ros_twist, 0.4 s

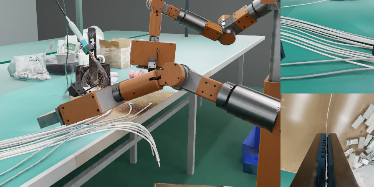R 495 -189 40, 7 3 -100, 91 41 8, 1. L 462 404 90, 92 2 -39, 2 -100 -2, 88. Camera -42 1061 338, 41 -88 -24, -91 -42 0

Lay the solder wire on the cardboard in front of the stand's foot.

right_twist: {linear: {x: 0.053, y: 0.259, z: 0.016}, angular: {x: 0.35, y: -0.76, z: -0.05}}
right_gripper: {position: 0.000}
left_twist: {linear: {x: 0.000, y: 0.000, z: 0.000}, angular: {x: 0.00, y: 0.00, z: 0.00}}
left_gripper: {position: 0.088}
